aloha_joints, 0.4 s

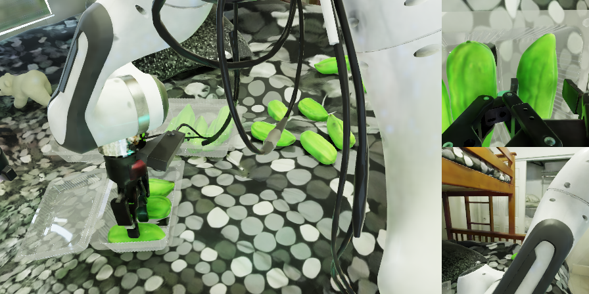R joints 53 30 6 -119 17 136 -46, 226 471 65, -34 -5 -94, -94 -1 34, 53. Camera -250 176 724, 72 16 -67, 13 -99 -10
[0.923, 0.529, 0.105, -2.081, 0.289, 2.374, -0.809, 0.61]

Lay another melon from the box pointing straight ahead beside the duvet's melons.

[0.903, 0.563, 0.130, -2.069, 0.330, 2.417, -0.853, 0.60]
